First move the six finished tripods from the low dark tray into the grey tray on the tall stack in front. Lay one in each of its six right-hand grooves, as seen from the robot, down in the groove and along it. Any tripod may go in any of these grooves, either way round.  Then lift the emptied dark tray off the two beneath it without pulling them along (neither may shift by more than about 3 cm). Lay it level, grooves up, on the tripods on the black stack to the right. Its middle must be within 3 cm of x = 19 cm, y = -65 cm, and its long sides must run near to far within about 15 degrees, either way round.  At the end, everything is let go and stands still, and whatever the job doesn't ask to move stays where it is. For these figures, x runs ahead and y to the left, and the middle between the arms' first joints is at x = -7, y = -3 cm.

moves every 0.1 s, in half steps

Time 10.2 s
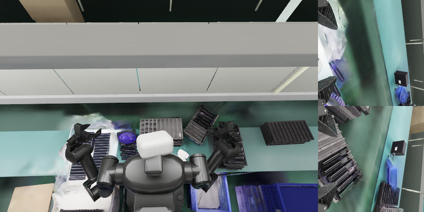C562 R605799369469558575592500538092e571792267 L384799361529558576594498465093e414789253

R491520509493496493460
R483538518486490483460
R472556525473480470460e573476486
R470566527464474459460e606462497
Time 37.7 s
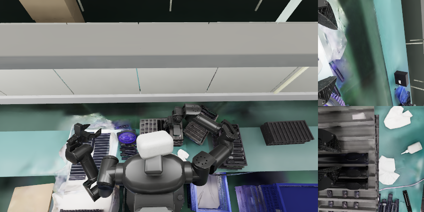C562 R520803358480598497402480498030e605744319 L384799361529558576594498465093e414789253

R544438526502508500500
R572458542504530500506e546454470
R589484548502552500506e556460449
R594498544500560498505
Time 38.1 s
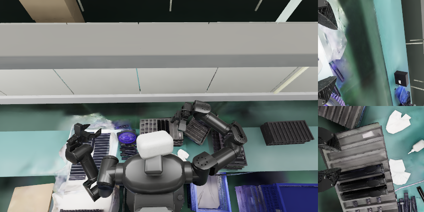C562 R535796366480598503405480524034e613737312 L384799361529558576594498465093e414789253

R586498539500562500500
R584498537500562500500
R584498537500562500500
R581498535500560500491
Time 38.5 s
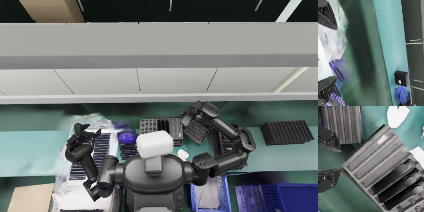C562 R553796375483598512427480565034e620732303 L384799361529558576594498465093e414789253

R581500535500560500491
R582500537500562500493
R582498537500562500500
R580498537500560502500
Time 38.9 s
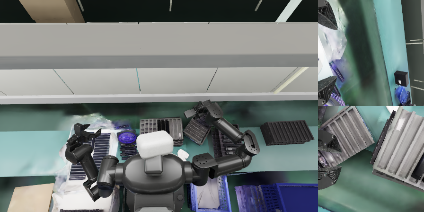C562 R571796383490598518463480591027e623731299 L384799361529558576594498465093e414789253

R582500539500562502500
R584506539500562500500e493522509
R578512539500560500500e485530517
R572526538500562502500
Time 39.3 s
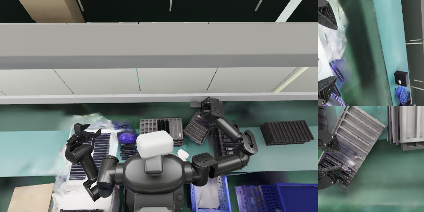C562 R588798391499598521508479597027e621734301 L384799361529558576594498465093e414789253

R572534538500562502500
R565548536500562502500
R561558535498562502500
R551586532498544500500
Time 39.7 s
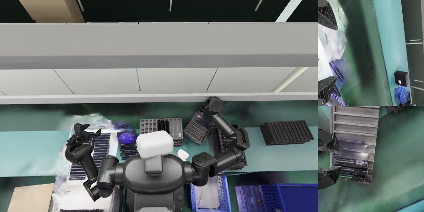C562 R603809398507598520549479585027e615741308 L384799361529558576594498465093e414789253

R549606532500530500500
R533618515498516502500
R519614508
R508584503e472546502
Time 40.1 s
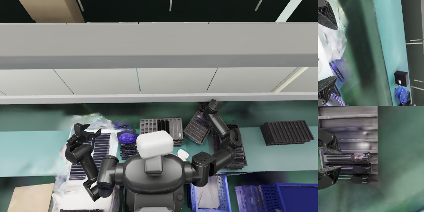C562 R609828403509598519557479580027e609750311 L384799361529558576594498465093e414789253

R502558498e478534502
R498526500
R498508500
hold
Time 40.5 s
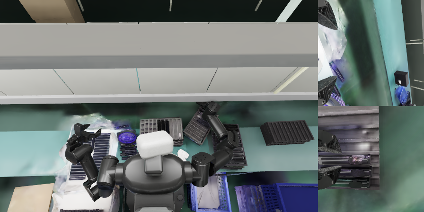C562 R609836402509598518558480579027e606754311 L384799361529558576594498465093e414789253

R496498502
R496498502
R496498502
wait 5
R500514504
R503528506
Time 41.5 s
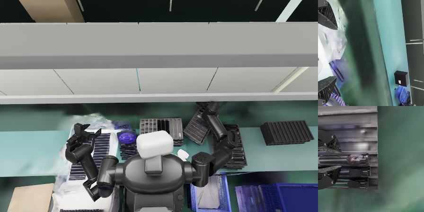C562 R609837403508598519557480579027e605754312 L384799361529558576594498465093e414789253

R504534504
R504532502
R504522500
R504516498
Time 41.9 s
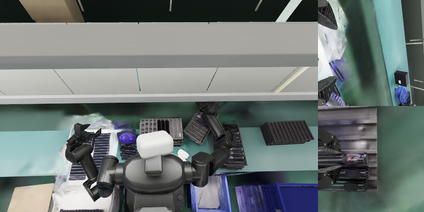C562 R609842404508598519558480579027e603756313 L384799361529558576594498465093e414789253

R504510498498500498487
R502508498498498498487
R504506500500498498490
R504504500500500498491
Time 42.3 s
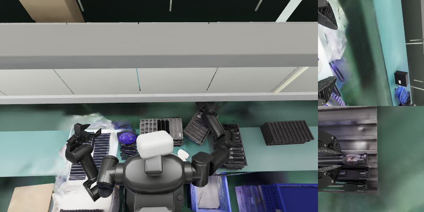C562 R609842404508598518557481580024e603756313 L384799361529558576594498465093e414789253

R504504500500500498491
R504506500
R504490498
R504474498
R504434500500498500490
R504404502502496500490
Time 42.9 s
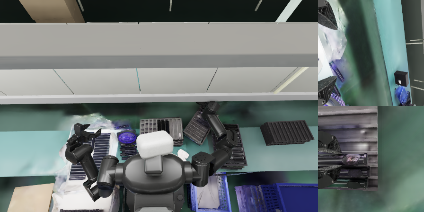C562 R609834403508598517557481580024e606752312 L384799361529558576594498465093e414789253

R498384504504472498490
R492382497502450498490
R485390487502440498490
R474398482502436498490e541456460
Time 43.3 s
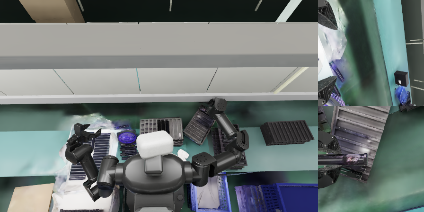C562 R606813403502598520530480593024e615742307 L384799361529558576594498465093e414789253

R458412474502436498490e533466463
R449424466502438498490
R434444458500436498490
R426454456500436498490
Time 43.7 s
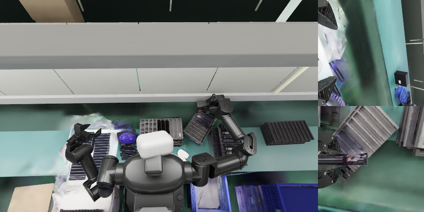C562 R592797395493598519476480595024e621735300 L384799361529558576594498465093e414789253

R418470453500436500490
R415482451502436500490
R415494449500436498490
R415500449500436498490
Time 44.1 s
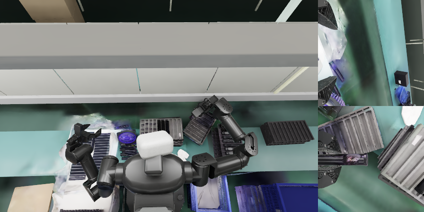C562 R574793384485598514435480573024e621734300 L384799361529558576594498465093e414789253

R409504450500436500490
R409504450500436500490
R409504450500436500490
R409504450500436500490
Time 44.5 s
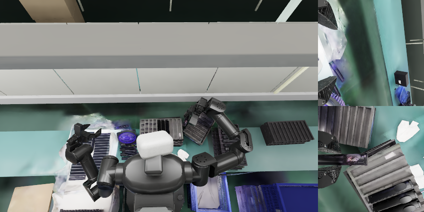C562 R555794374481598506408480534024e617738306 L384799361529558576594498465093e414789253

R405504448500436500490
R403502448500436500490
R401508446500458500490
R399512447500480500490e473506531
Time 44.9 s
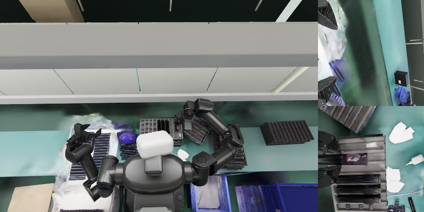C562 R537795364480598499402480501024e610743314 L384799361529558576594498465093e414789253

R432526460500490500490e487498517
R468536479
R493524493
R497510492
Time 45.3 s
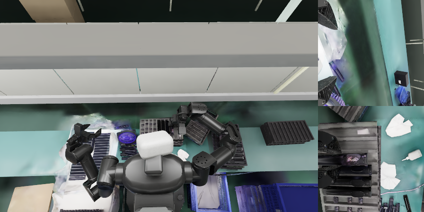C562 R528800359480598499402480497024e608744316 L384799361529558576594498465093e414789253

hold
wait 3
R502516496
R501528492
R501532490
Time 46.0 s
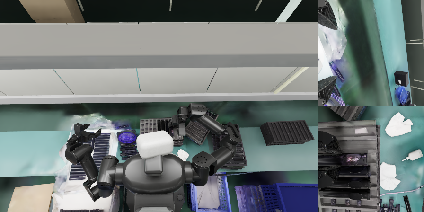C562 R528803358480598499402480497024e608745315 L384799361529558576594498465093e414789253

R501528494
R502520498e502490502
R502514500e502486504
R504506502500500498514
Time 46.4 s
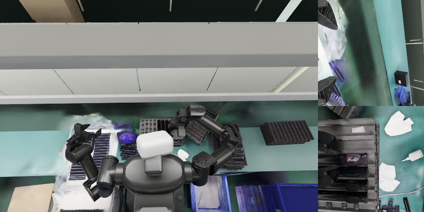C562 R527806358480598498402480497025e609744315 L384799361529558576594498465093e414789253

R504504502500500498506
hold
hold
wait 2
R500486500
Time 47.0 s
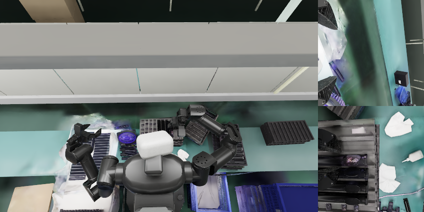C562 R528806358480598498402480497030e609743315 L384799361529558576594498465093e414789253

R500472500
R519450512500504500500
R540438527500508500500
R568458546502532500506
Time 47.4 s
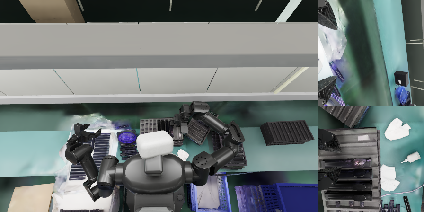C562 R532798359481598498402481499030e610740315 L384799361529558576594498465093e414789253

R585486555502554500506
R591498550500562500505
R582500545500562502500
R580500543500562500500
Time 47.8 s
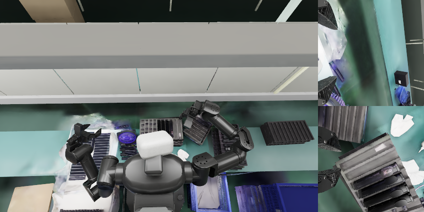C562 R551796372482598508413480546035e619734304 L384799361529558576594498465093e414789253

R582500541500562500500
R580500543500562502491
R580500543500562500491
R578500543498560500493
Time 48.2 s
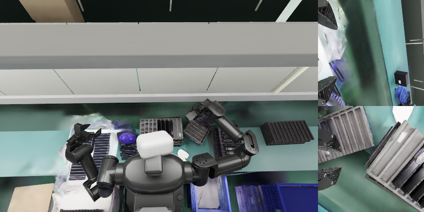C562 R568796382487598515443480580028e622731299 L384799361529558576594498465093e414789253

R578498543500560502500
R580500545500562502500
R580502543500562500500
R576508546500562500500
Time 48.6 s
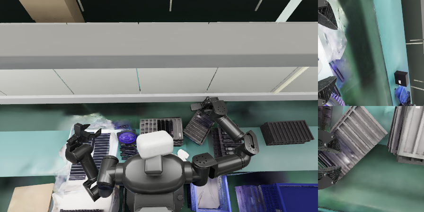C562 R585797391495598520485480597027e622732300 L384799361529558576594498465093e414789253

R574512546500562502500
R572522546500562502500
R572532546500562500500e467540541
R564548541500562500500e460548546
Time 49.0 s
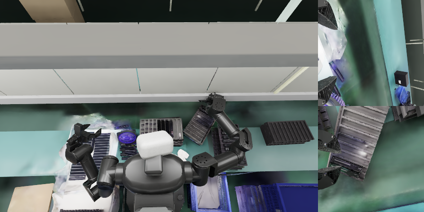C562 R601802401504598520531479593027e616738307 L384799361529558576594498465093e414789253

R555562535498562502500
R551588534498544502500
R547608534500530502500
R536618517498516502500
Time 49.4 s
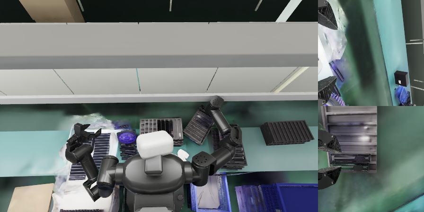C562 R611817408509598519555479581027e608746314 L384799361529558576594498465093e414789253

R519614508
R510586501
R504558498
R502526500
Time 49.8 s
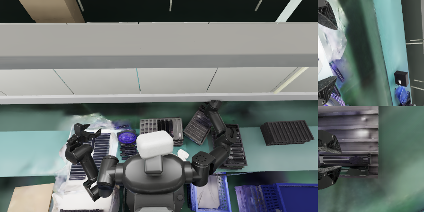C562 R614835409509598518557480580027e602752317 L384799361529558576594498465093e414789253

R500510498
hold
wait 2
R500516504
R501530506
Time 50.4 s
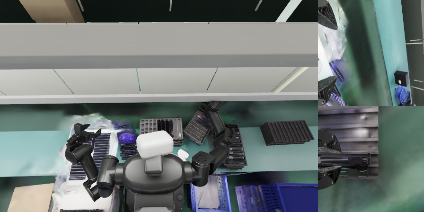C562 R614838410509598518557480580027e601753317 L384799361529558576594498465093e414789253

R502532504
R502528502
R502520502
R500514502
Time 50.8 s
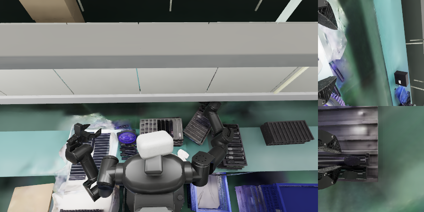C562 R614843410509598518557481580027e598755319 L384799361529558576594498465093e414789253

R502506502500502500487
R500502500500500498487
R500502500500500498489
R500502500500500500490
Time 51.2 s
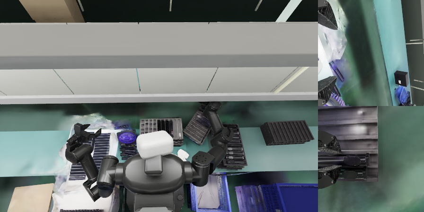C562 R614843410509598518558480579025e598754319 L384799361529558576594498465093e414789253

R500502500500500500490
R500486500
R500472500
R502432502502498498490
R502402502502496498490
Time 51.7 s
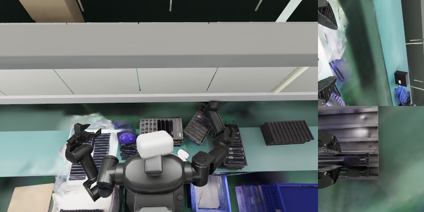C562 R614837409509598517558481579025e601753318 L384799361529558576594498465093e414789253

R496382504502472500490
R490378499502450500490
R487384487502440498490
R474396480502436498490e546462458
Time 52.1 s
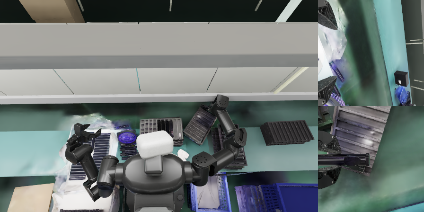C562 R610811408501598520524481595025e613742311 L384799361529558576594498465093e414789253

R459412471502436498490e539470458
R449422464502438498490
R434440454502436498490
R425450450502436500490
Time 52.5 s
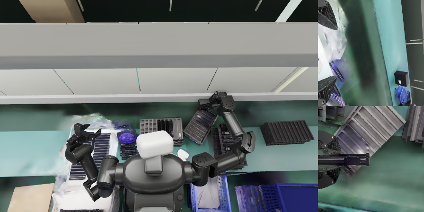C562 R597797400493598519477479595025e619736304 L384799361529558576594498465093e414789253

R421470445500436500490
R419482443500436498490
R419494441500436498490
R417500441500436498490
